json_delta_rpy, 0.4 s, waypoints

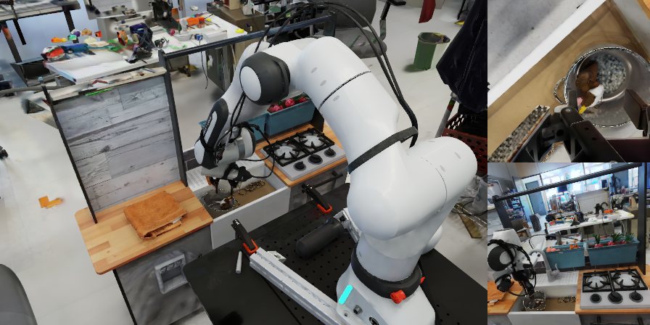R 622 42 138, 1 4 -100, 62 78 4, 51. Camera -240 464 1072, 66 -39 -64, -51 -86 0

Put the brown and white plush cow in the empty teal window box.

{"arm": {"position": {"x": 20.2, "y": -1.3, "z": -42.8}, "rotation": {"roll": 1.4, "pitch": -0.3, "yaw": -3.5}}}
